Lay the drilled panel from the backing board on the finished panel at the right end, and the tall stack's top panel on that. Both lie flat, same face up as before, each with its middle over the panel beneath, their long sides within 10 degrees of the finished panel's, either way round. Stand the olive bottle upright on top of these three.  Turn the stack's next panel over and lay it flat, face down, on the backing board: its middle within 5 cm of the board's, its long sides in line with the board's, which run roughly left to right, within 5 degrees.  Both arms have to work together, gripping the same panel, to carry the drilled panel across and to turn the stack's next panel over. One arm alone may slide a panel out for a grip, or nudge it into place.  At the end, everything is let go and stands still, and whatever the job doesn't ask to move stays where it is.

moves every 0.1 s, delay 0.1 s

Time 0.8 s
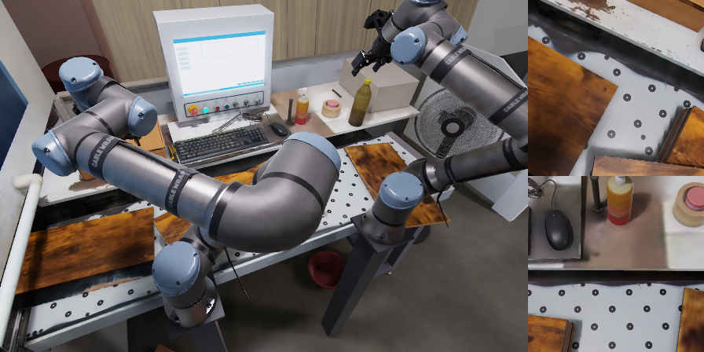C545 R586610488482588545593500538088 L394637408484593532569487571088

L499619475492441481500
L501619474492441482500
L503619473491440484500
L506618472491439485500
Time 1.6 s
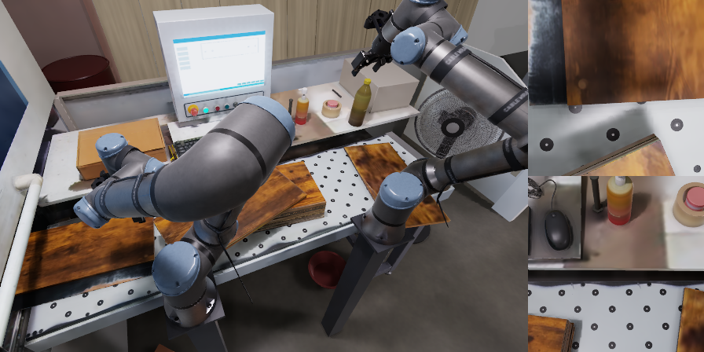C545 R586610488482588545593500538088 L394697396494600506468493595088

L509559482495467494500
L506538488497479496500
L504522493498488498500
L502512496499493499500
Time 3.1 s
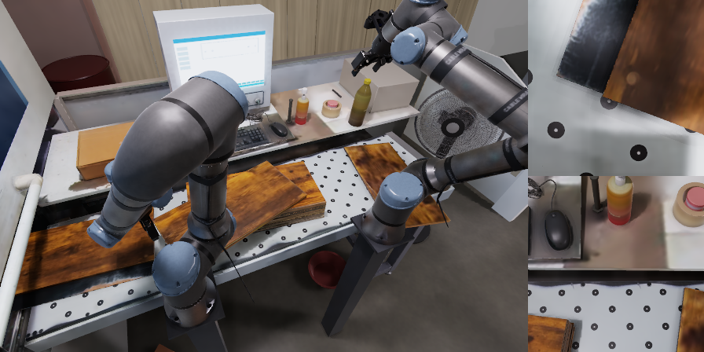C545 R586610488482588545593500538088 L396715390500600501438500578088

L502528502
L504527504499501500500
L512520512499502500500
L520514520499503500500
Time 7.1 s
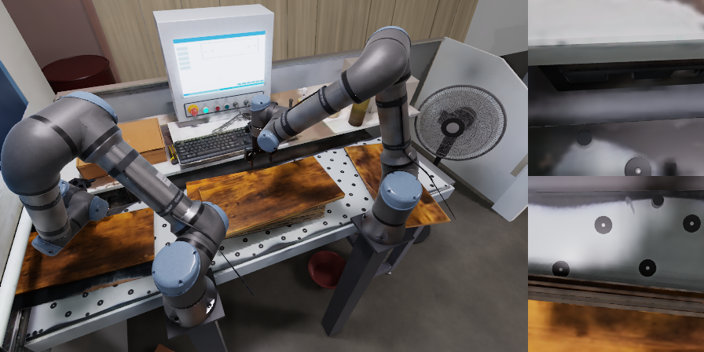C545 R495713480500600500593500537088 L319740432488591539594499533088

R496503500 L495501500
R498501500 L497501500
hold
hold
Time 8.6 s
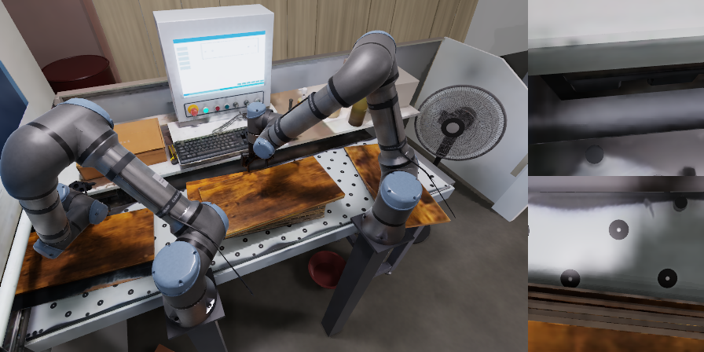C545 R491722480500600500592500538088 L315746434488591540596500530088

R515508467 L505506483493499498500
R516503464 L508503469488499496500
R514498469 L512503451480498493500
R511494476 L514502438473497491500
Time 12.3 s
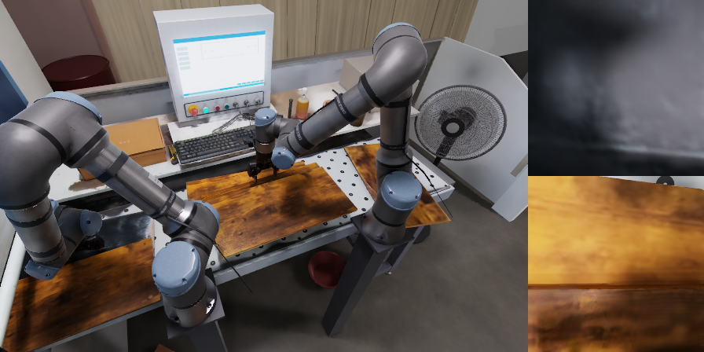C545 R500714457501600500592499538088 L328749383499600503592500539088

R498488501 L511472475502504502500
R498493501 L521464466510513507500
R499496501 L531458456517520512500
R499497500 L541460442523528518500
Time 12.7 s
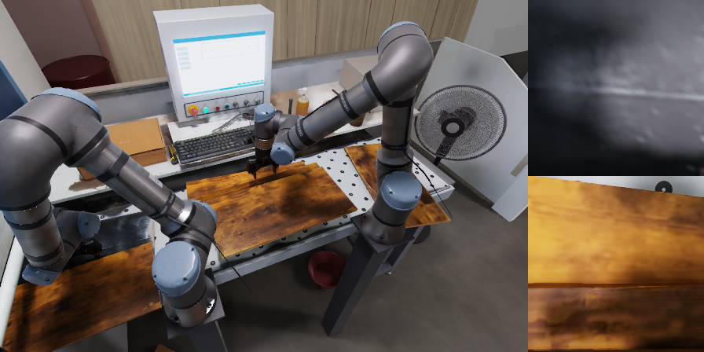C545 R499710458501600500592499538088 L331743376498600505593500536088

R499498500 L549463430526533522500
L551469425526535527460
L551474424525535530460
L547480426523533533460
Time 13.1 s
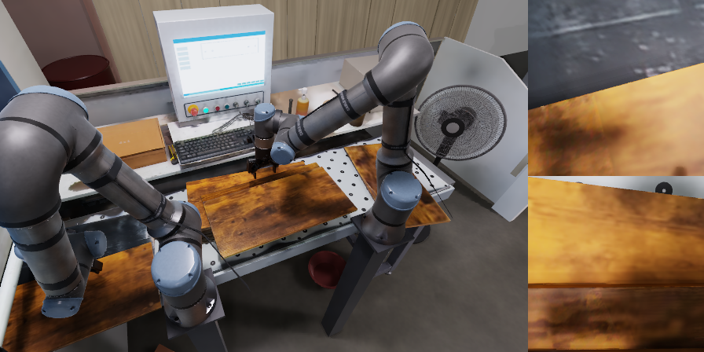C545 R499710458501600500592499538088 L342735360488596527599509512088

L545484426522532535490
L542487426521530539466
L541490424520528542481
L540493421520526547495
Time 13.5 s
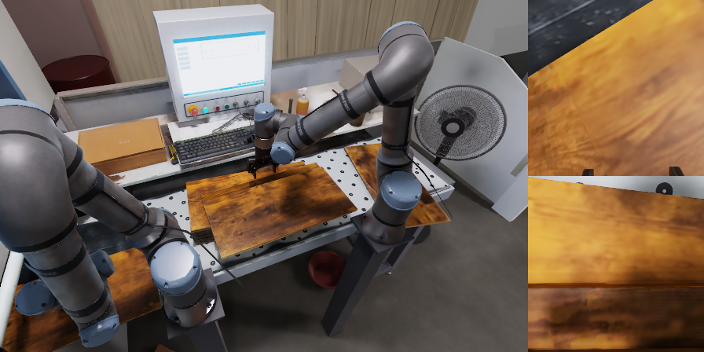C545 R499710458500600500592500538088 L351732345478586546596529493048

L539494417521525552500
L538499415521523558500
L537503413523521564500
L533513414524518571500
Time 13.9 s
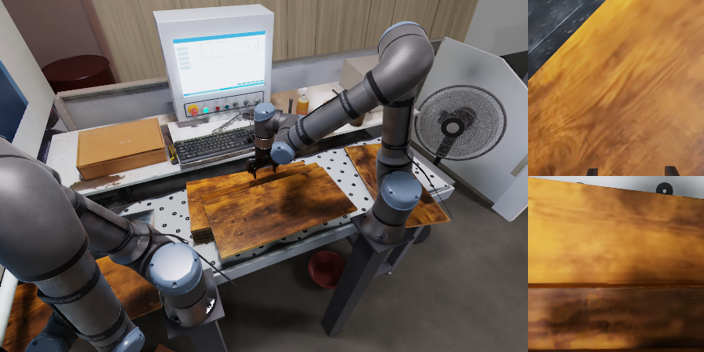C545 R499710458500600500592500538088 L358732332468573561584551483044

L531521417525515576500
L527532425526511579500
L524542432526507582500
L520544443524503576500
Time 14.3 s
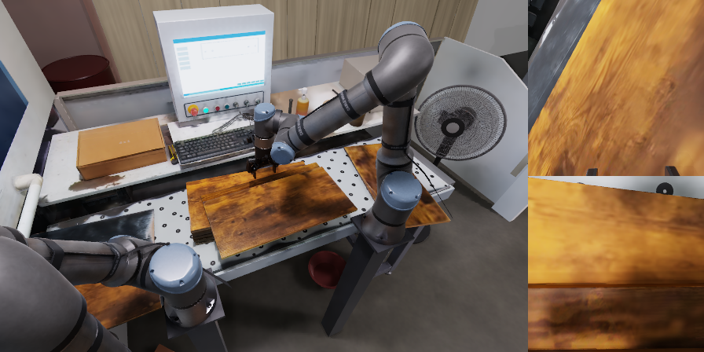C545 R499709458500600500592500538088 L363735320457549576560578483044

L516544454522499568500
L512538466517497555500
L509529477513495541500
L506519486508495526500
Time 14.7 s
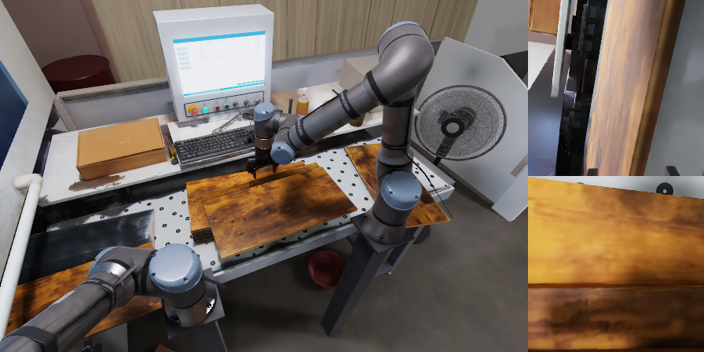C545 R499709458500600500592500538088 L367743309445512583517598497044

L503511493504497514500
L502505496502498507500
L501502498501499503500
hold
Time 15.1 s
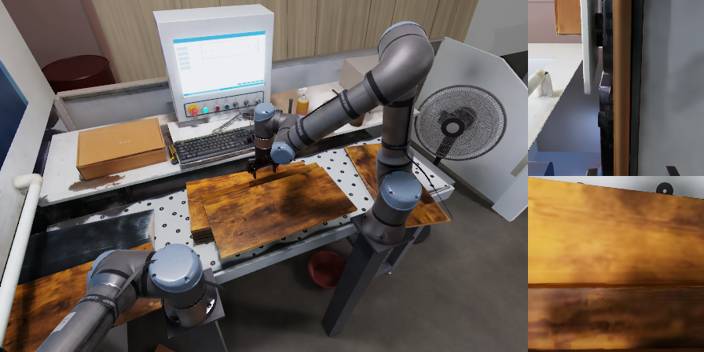C545 R499710458500600500592500538088 L368747307442499581500600502044

hold
hold
hold
hold
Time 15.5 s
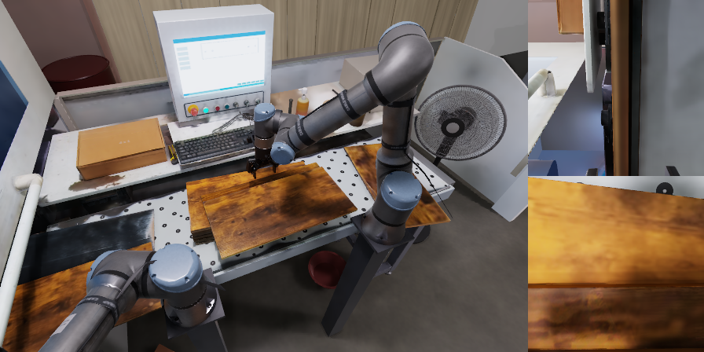C545 R499710458500600500592500538088 L368747307441497581499600503044

L497498505
L493496509499501499500
L487493518498501499500
L481491525497501499500
L477491531497501499500
L474492535497501499500
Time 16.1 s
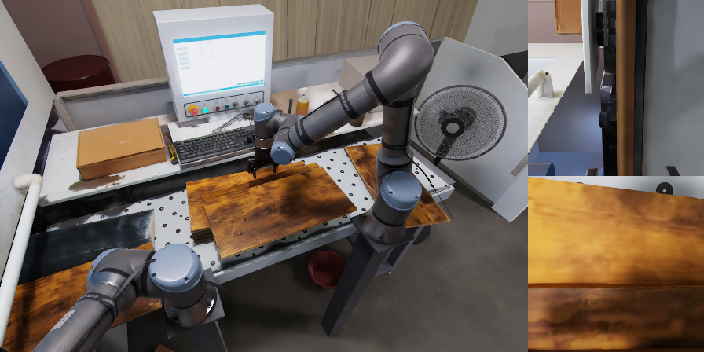C545 R499710458500600500592500538088 L365746310442499581500600501044

L475494534
L476496532
R499500499 L481498526499500500460
R497500498499500501500 L486499520499500500460
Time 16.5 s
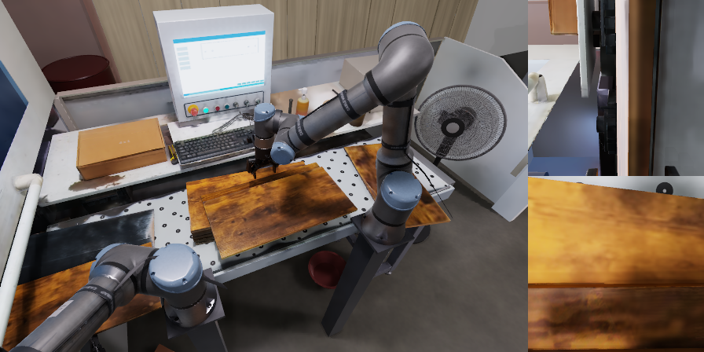C545 R499710458500600500592500538088 L359744318442501582501600500044

R484498489497499504500 L491499513499500500460
R471496481494498507500 L495499508
R449493466490496513500 L497499505500500500466
R431490454486495517500 L498499503500500500480
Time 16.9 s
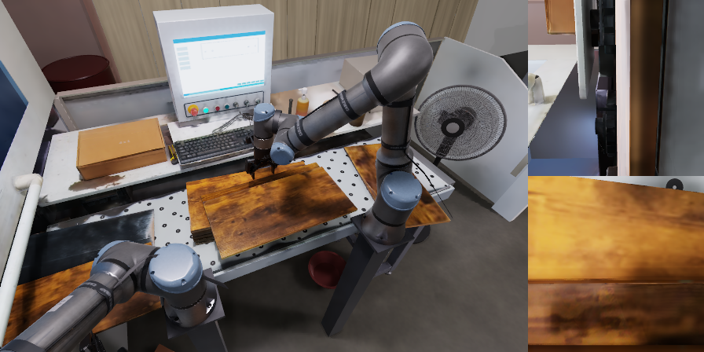C545 R496709456498600498592503539088 L357744322442501582501600499017

R417488444483494520465 L499497502501500500486
R408486437481493522465 L499494501501500499486
R403484433481493523465 L499486500502500496486
R401483431480493523490 L498478500503500493490
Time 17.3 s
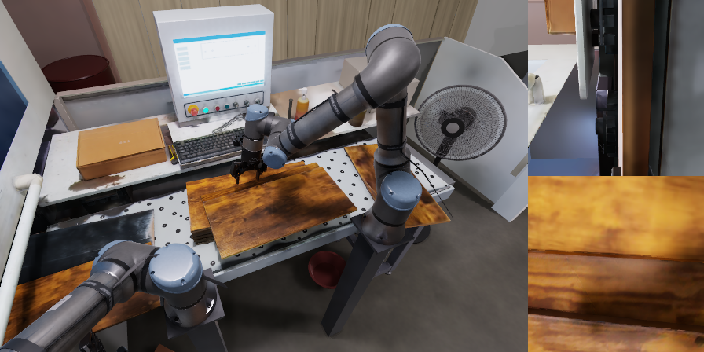C545 R478707443483597484588522541081 L356744322442501582501600499014

R401482429480492523478 L497468501505499490490
R401481429480492524494 L495460503506499487490
R401480428480492524500 L493453508507497485490
R402479428480492524500 L490449512508495484490
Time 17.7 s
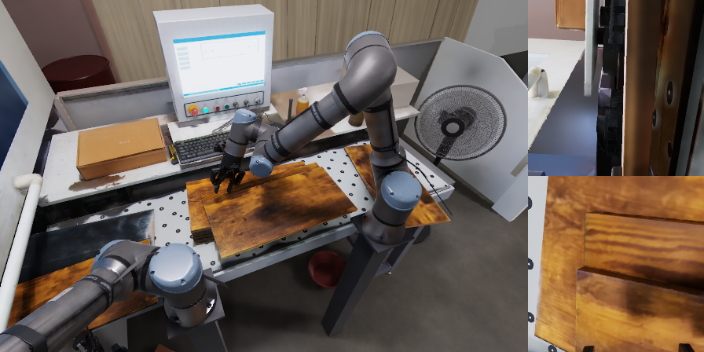C545 R457704429469590469581542541053 L356738322442503581507600502014

R403479427480492524500 L487447518508493484490
R404478427480492524500 L485447522509491484490
R405478426480492525500 L483450524508490484490
R405478425481492525500 L483453525508489485490
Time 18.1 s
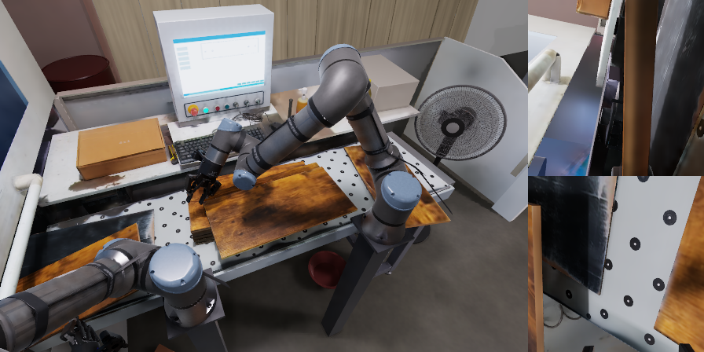C545 R433699412454576453567564537053 L353726325439506579520598508014

R407477425481492525500 L485463521507490488490
R409477425481493525500 L488471517505492491490
R420479432483494523500 L492481511504494494490
R430481440485494521500 L495489507502497496490
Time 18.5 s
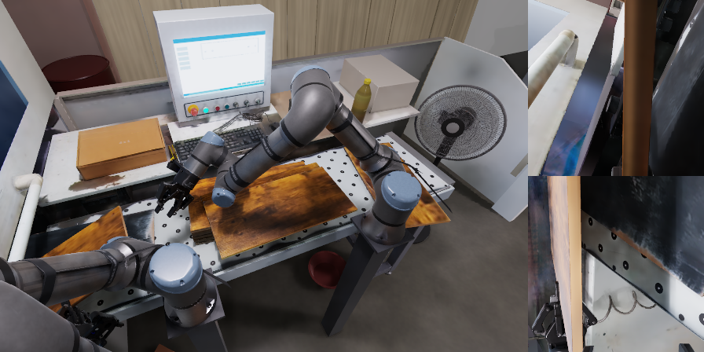C545 R407693392443553438548583528053 L349715331433508574530594517014

R450486455489496515500 L497494503
R467491469493497511500 L498497501
R481495482496498506500
R490497490498499504500
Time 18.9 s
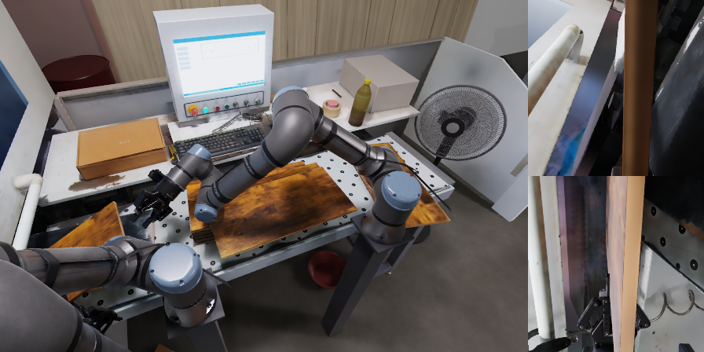C545 R393689380439538431535592520053 L348713333432509573532593519014

R495498495
R497499497
R499499499
R499500499
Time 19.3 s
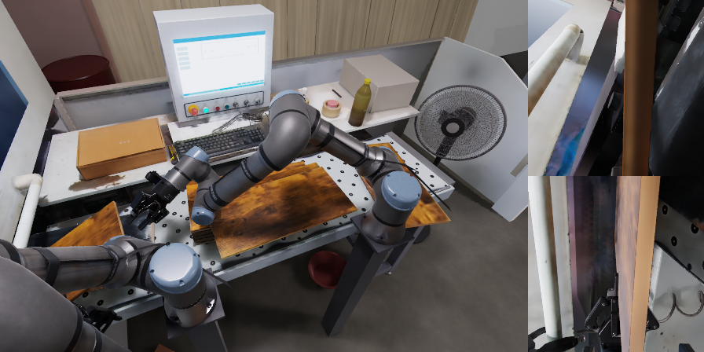C545 R392689378438536430532593519053 L348713333432509573533593519014

hold
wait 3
R497503497
R494506493499500499500
R487511486497501499500
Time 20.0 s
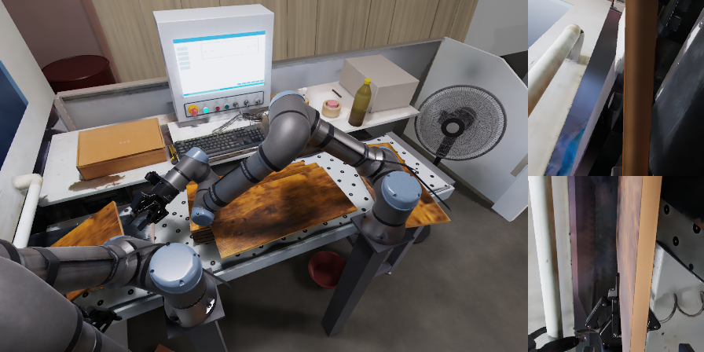C545 R391689378438536430532593519053 L348713333432509573533593519014

R481516480496501499500
R476518475496501499500
R474519471
R475517472
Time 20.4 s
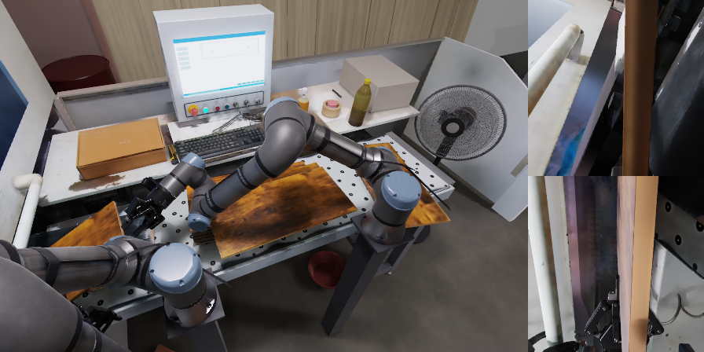C545 R387692374438534429533593517053 L348713333432509573533593519014

R477515473
R482511479500500500460
R486508484500500500460
R491505490500500500460
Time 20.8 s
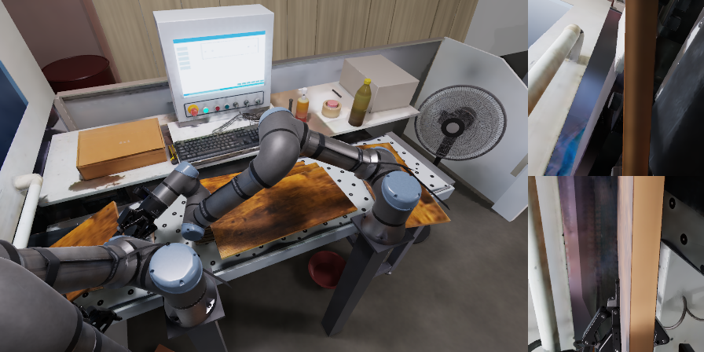C545 R382696367438534429533593516053 L348713333432509573533593519014

R494503494
R497502497500500500461
R498501499500500500476
R499501500500500500487
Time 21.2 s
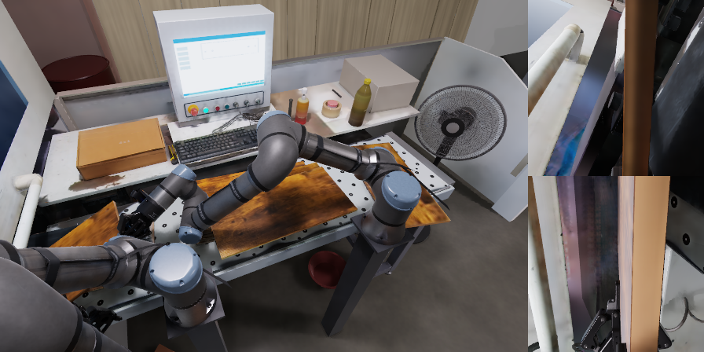C545 R380697365438534429533593515014 L348713333432509572533593519014

R500501500500500500486
R500501500500500500487
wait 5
R502496508500502499490 L501495510500501500490
R503492515499503499490 L501491519499503500490
R507482532498507498490 L501480540498507499490
R511471547497510498490 L502470559497510498490
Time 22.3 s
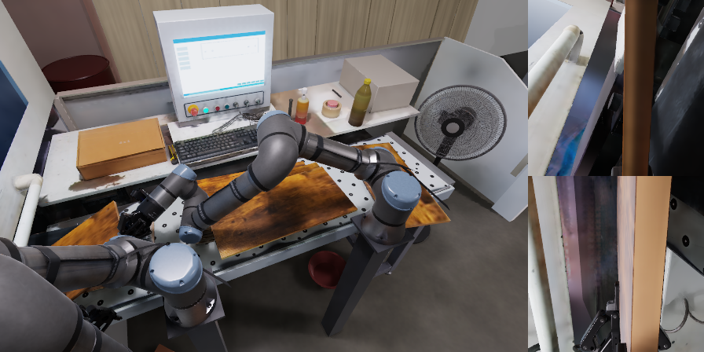C545 R380696367437534430533593515014 L348712334432510573533593518014

R519460557495515496490 L505460575496515496490
R525452564494518495490 L509454586495518494490
R535445564493522492490 L518449591494522492490
R542440563492525490490 L526446593493525490490
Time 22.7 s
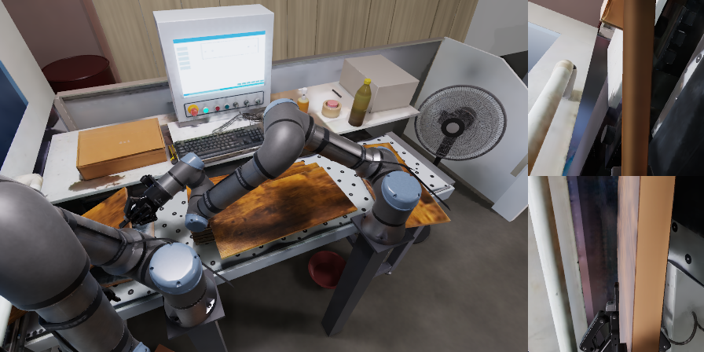C545 R384688379431533436537593508014 L348704350441514580537592511014

R553436557490527488490 L538445590491527488490
R561435553488528487490 L547444586489528487490
R569435548485528487490 L558444580486528487490
R575437544483528487490 L565443575483528487490
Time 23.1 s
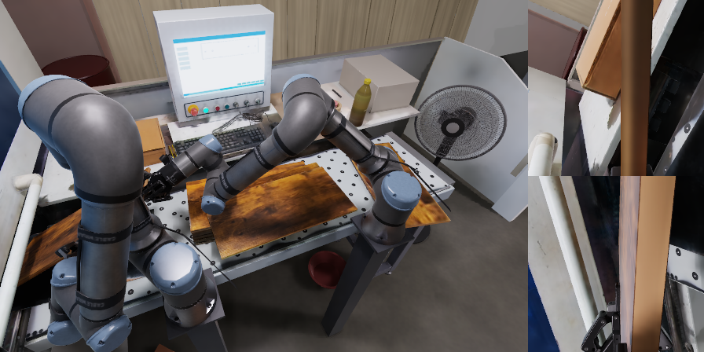C545 R395673394421536449546589491014 L355691371461525589546589495015

R580439541480527488490 L571443569480527488490
R583442540478526490490 L575443566478526489490
R585445540477524491490 L578444564476524491490
R587448541476523493490 L580446562476523493490
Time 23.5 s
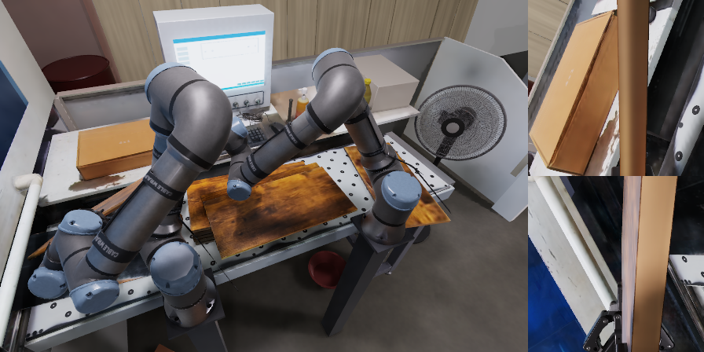C545 R413658404415537463549580467014 L371677388486542590551581471015

R588451542477521494490 L583448561477521495490
R589454543478519496490 L584449559478519496490
R591456543479517497490 L587450557480516497490
R592458543481515498490 L588451554481514499490
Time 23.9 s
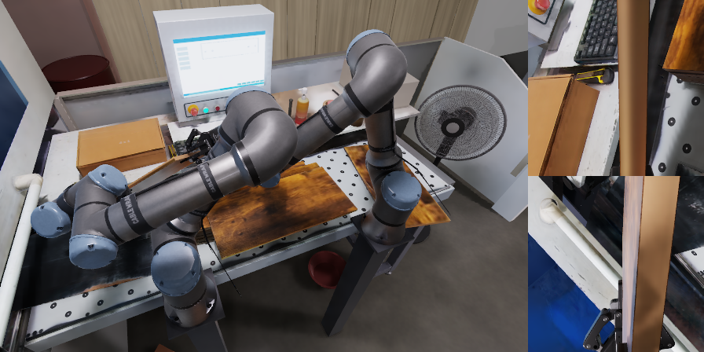C545 R434646414411535471545569444014 L390665403504559581548570446015

R594459542483512499490 L590451551484512500490
R595460540485510500490 L592452547486510501490
R597461537487508501490 L594452543488508502490
R598462535489507502490 L595453540490507503490
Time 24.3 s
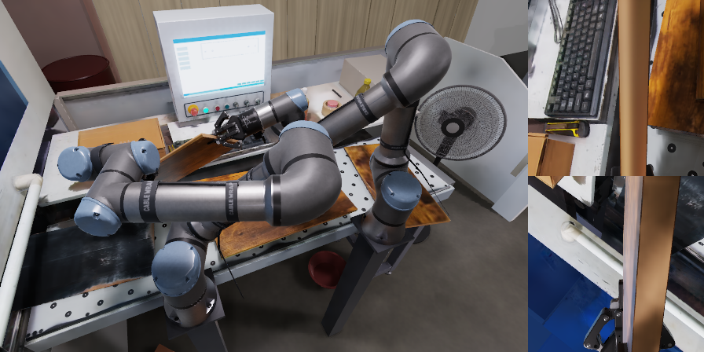C545 R456636425409533476539559430014 L412654415514570570542559432015

R599463531492505502490 L596454536493505503490
R599464528494505503490 L596455534495504503490
R599467525496504502490 L596459531498504503490
R598469523498504502490 L595462529500504502490
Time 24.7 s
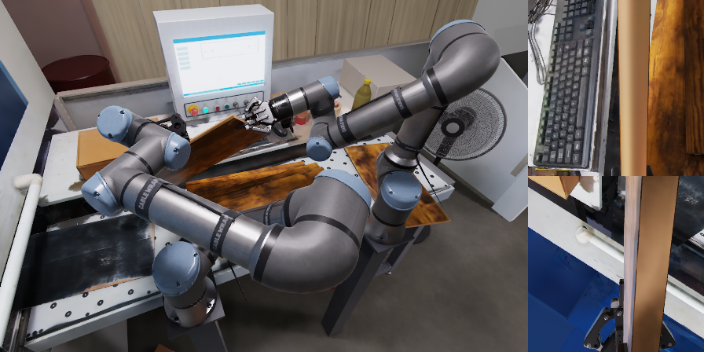C545 R479627433407530479535554423014 L434644424516576563538554425014

R599473521500504501490 L597468529501504501490
R601476519501504500490 L598473529503504500490
R603482518502505498490 L601481530503505498490
R604486517502506497490 L604488531504506497490
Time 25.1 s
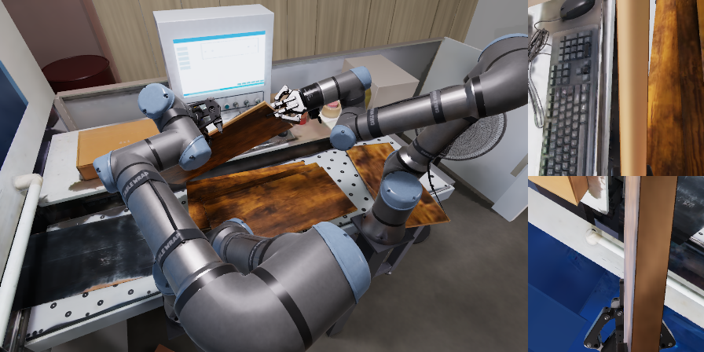C545 R502620439406529481532553422014 L457637431517577561534554423014

R605492515502508495490 L606497532504507495490
R605497514503509494490 L606503532504508494490
R604503512503510494490 L607510532504509493490
R604507510503511493490 L607515532505510493490
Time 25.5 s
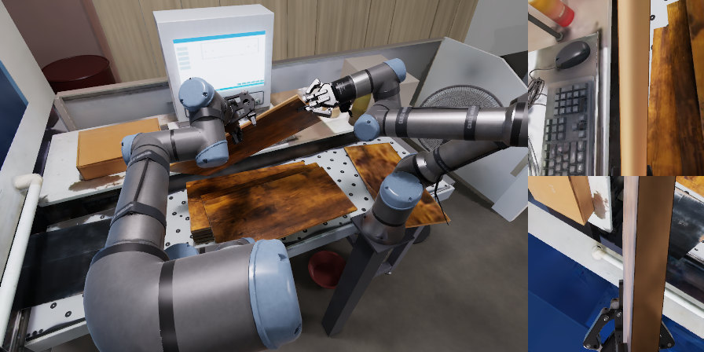C545 R527618443406533487530553421014 L483637438524575562532554422014

R602512507504512493490 L606520532505511493490
R601515504504513493490 L606523531506512493490
R599519501505514494490 L604526531507514493490
R597521499506515495490 L604528530507515493490
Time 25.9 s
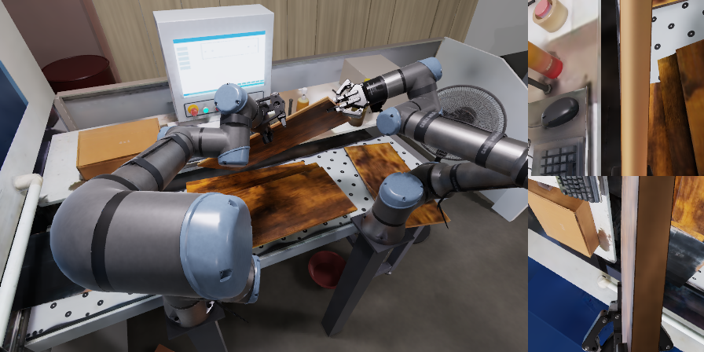C545 R552621446408539497526554420014 L508642446534571561528555421014

R594524496507516495490 L602530529508516494490
R592526493508517496490 L601531528509516494490
R588529490509518496490 L599532527510517495490
R586531487510519497490 L598533525511518495490
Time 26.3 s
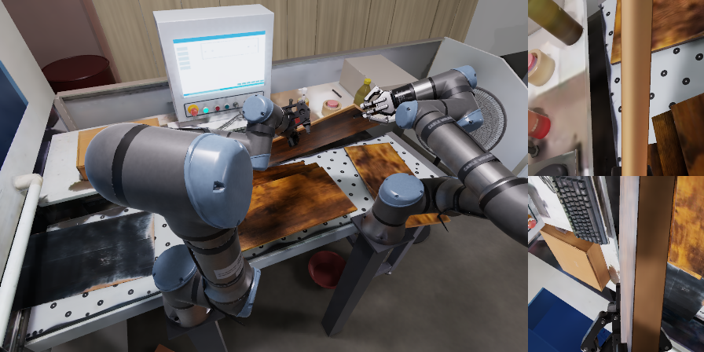C545 R575627446411544511518557420014 L532650453546566560520558421014

R583533484511519497490 L596533523511518496490
R580535481511519498490 L596533521512519497490
R579537479512520499490 L596533519513519497490
R579540476513520499490 L597533517513520498490
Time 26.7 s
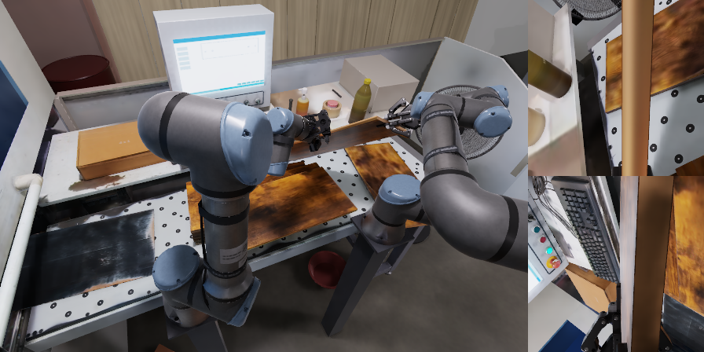C545 R596635444415545529507563423014 L555658459556560557510564423014

R579543474514521500490 L599533516515521498490
R579547471515522500490 L601533514516522499490
R578551470517524501490 L603533513517524500490
R577555468518525502490 L604534512519525501490
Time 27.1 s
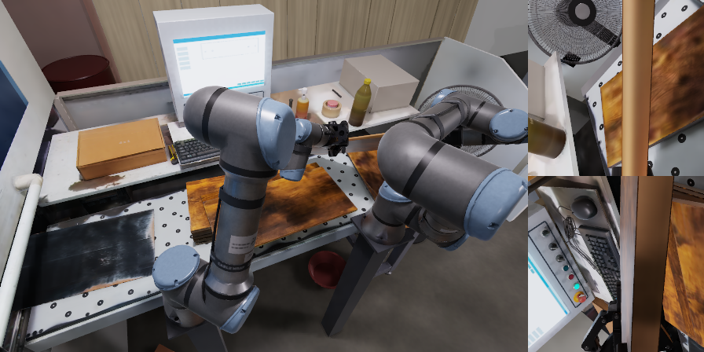C545 R616645439422541547495571430014 L579667463567553553498571430014

R575560468519526502490 L605535511519526501490
R573564468519527503490 L606536510520527502490
R569568468519527503490 L606537509520527502490
R566570469519528503490 L606538507520528502490
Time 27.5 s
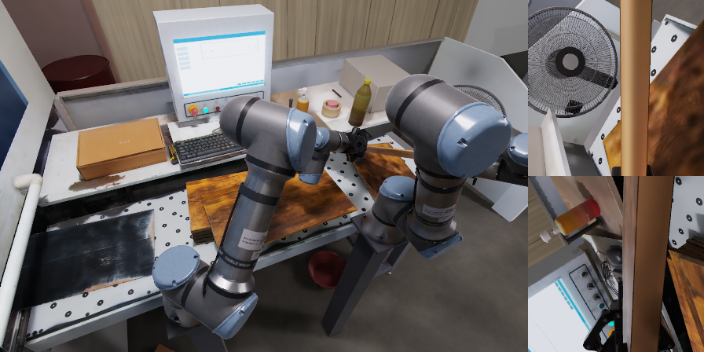C545 R634659432434531568480581444014 L604676466576547545483581443014

R559570472518527502490 L599539505519527502490
R552569475516526502490 L592539503517526501490
R539563480513520502490 L572538502514520501490
R528557485509516501490 L554537500511516500490
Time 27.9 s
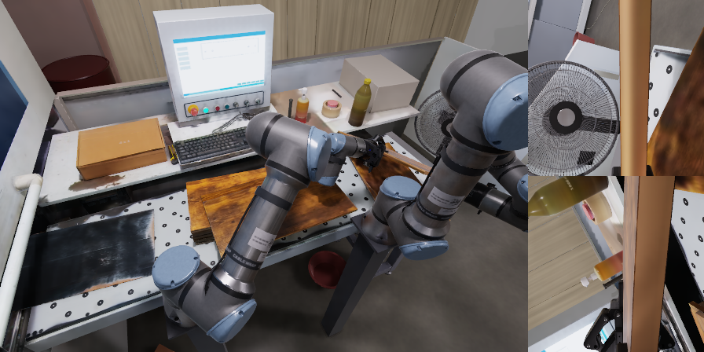C545 R650676425450518585468587463014 L627687468584543533471587461014

R517548490506510501490 L535533500507510500490
R508541494503506500490 L520530500505506500490
R503531497502503500490 L511522500503503499490
R501522499 L506516500
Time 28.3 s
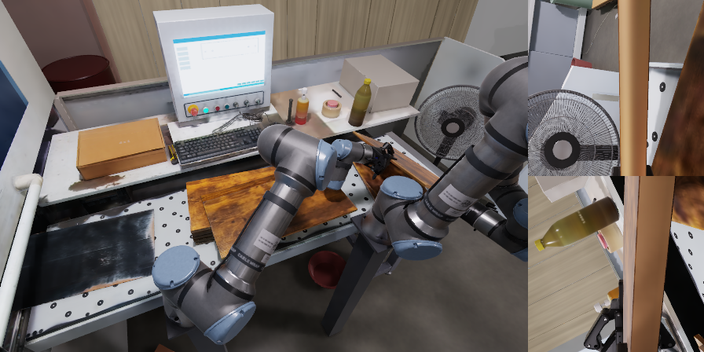C545 R655688423459512591463589472014 L637696468587542527466589470014

R500514499 L503509500
R499508500 L502504500
R499504500 L502501500
R499502500
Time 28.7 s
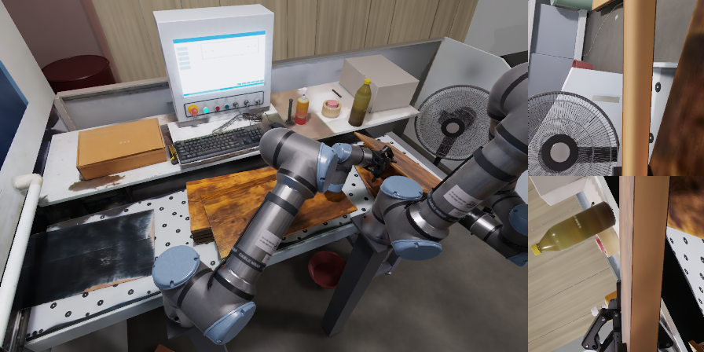C545 R656692422460511591463589473014 L638699468587541527467590471014

L501498500
L501498499
L501498499
L501497499
L501497499
L501497499
L501498499
L501498499
L501498499
L500498499500500500526
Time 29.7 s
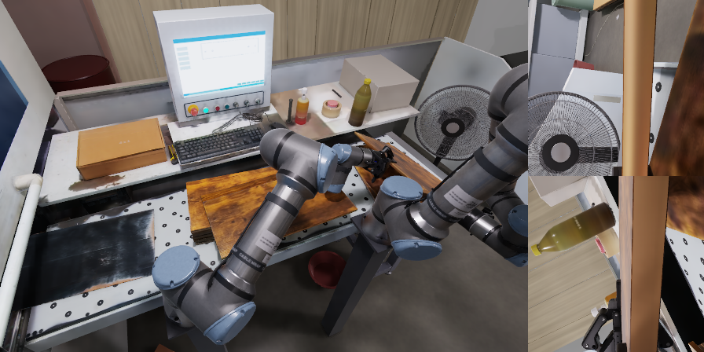C545 R655692422460511591463589473014 L638700468587541527467590471014

L500498499500500500526
L500497499500500500526
L500497499500500500526
L496497498500500501521
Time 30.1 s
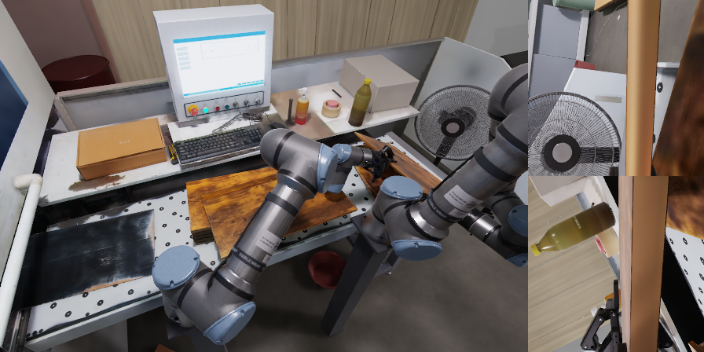C545 R655692422460511591463589473014 L638699468587540527467590471018

L491496498500500501506
L480492494
R501501500 L469488492
R500506498501500499490 L454483489498499501500
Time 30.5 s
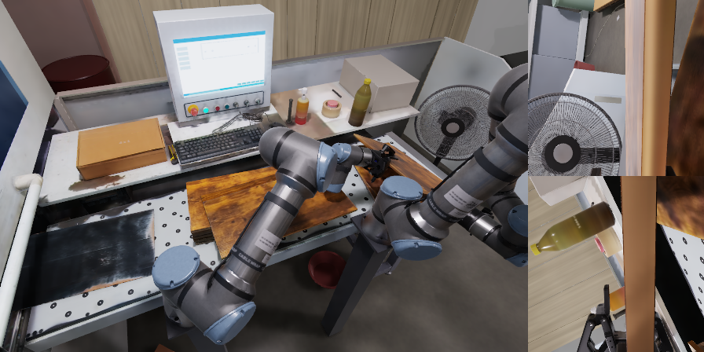C545 R655692422460511591463589473014 L637698467587541527467590472040

R499512496502500497490 L442481488496498501500
R498522493504500495490 L426482489491494503500
R497531491506499493490 L412484491486491505500
R496538489507499492490 L399488493481487508500
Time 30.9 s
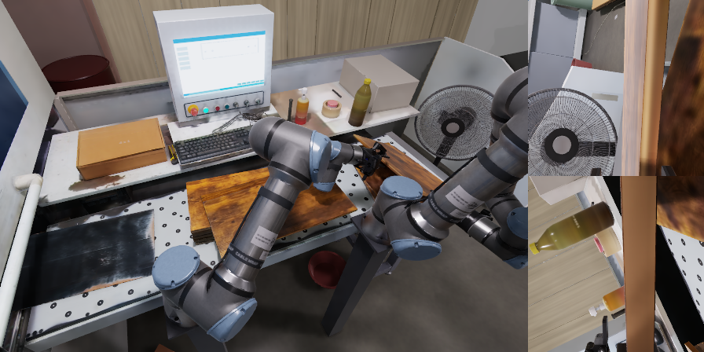C545 R655695422460511591465590474014 L624693464586542527467589468040

R496543488508499491490 L390492494477483509500
R496546488508499490490 L384494494475481510500
R496547488508499490490 L380496494474479510500
R496548489508499490490 L378497494474478510500
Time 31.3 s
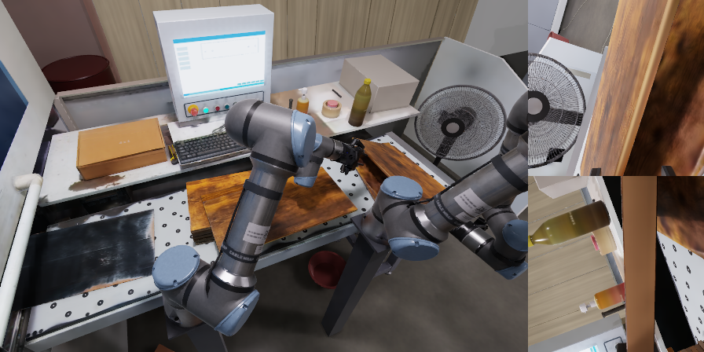C545 R654705419460508591472594480014 L599690463580553529466579449040

R496548489508499490490 L377497493474477510500
R496546491508499490490 L377497491475477510513
R496545492507500490490 L377497490476476510513
R496544493507500490490 L377497488476475509513
